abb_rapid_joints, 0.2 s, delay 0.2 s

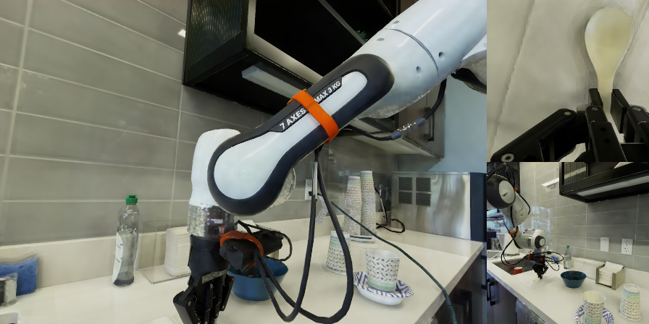R joints 25 29 3 -104 -2 132 12, 577 300 25, -1 0 -100, -30 95 1, 11. Camera 232 538 287, 76 -65 8, -66 -75 7
MoveAbsJ [24.7,29.0,2.7,-103.6,-2.1,132.5,11.9], vmax, fine, tool0;
g_MoveTo 10.6;

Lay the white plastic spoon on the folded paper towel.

MoveAbsJ [24.9,29.9,2.7,-102.5,-2.9,132.3,13.1], vmax, fine, tool0;
g_MoveTo 0.0;
